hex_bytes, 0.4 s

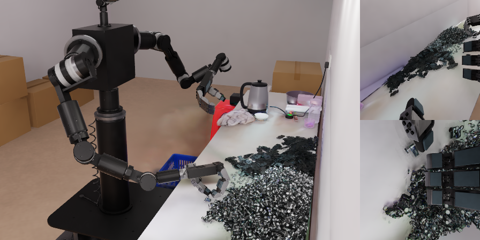R 145 873 1459, 17 96 -23, -84 26 47, 11, tips -109 -73 125, -89 -87 118, -66 -104 118, -44 -123 112. L 236 673 2166, 88 35 -32, -33 -3 -94, 114, tips -112 41 144, -161 175 130, -136 197 130, -109 215 121. Camera 907, 0 34 94, 100 0 0

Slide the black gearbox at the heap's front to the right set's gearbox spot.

8507FE9227FB7FE838E8380080080080080080080B81D7AF800800800800800800800800800000800800800800800800800800800800800800
